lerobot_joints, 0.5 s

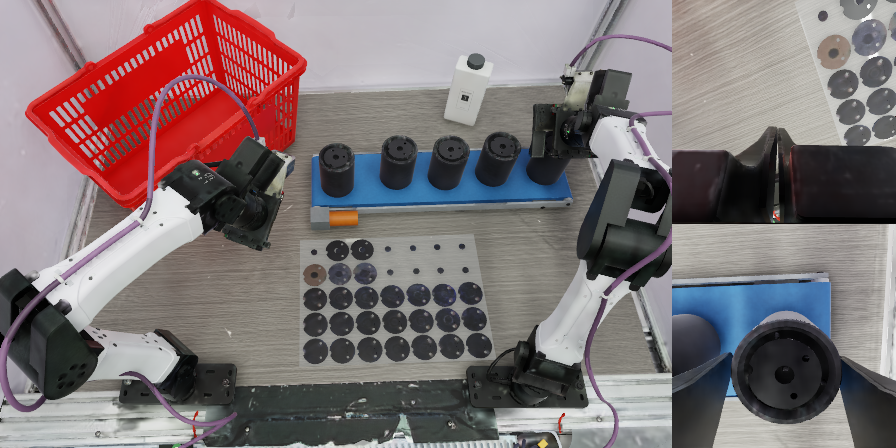R joints -16 107 79 -25 -10 -13, 450 -413 111, 63 0 -78, 0 -100 0, 84. L joints -38 73 64 -58 -8 -16, 211 156 169, 38 -14 -91, -35 -94 0, 0. Camera -201 4 945, 50 3 -87, 1 -100 -2
{"right_j1.pos": -16.3, "right_j2.pos": 106.7, "right_j3.pos": 79.4, "right_j4.pos": -25.0, "right_j5.pos": -10.0, "right_j6.pos": -12.6, "right_grip.pos": 96, "left_j1.pos": -37.7, "left_j2.pos": 72.9, "left_j3.pos": 64.3, "left_j4.pos": -58.3, "left_j5.pos": -7.6, "left_j6.pos": -16.0, "left_grip.pos": 0}

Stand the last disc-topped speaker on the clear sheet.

{"right_j1.pos": -16.5, "right_j2.pos": 107.1, "right_j3.pos": 78.3, "right_j4.pos": -23.8, "right_j5.pos": -10.5, "right_j6.pos": -12.5, "right_grip.pos": 85, "left_j1.pos": -37.7, "left_j2.pos": 72.9, "left_j3.pos": 64.3, "left_j4.pos": -58.3, "left_j5.pos": -7.6, "left_j6.pos": -16.0, "left_grip.pos": 0}
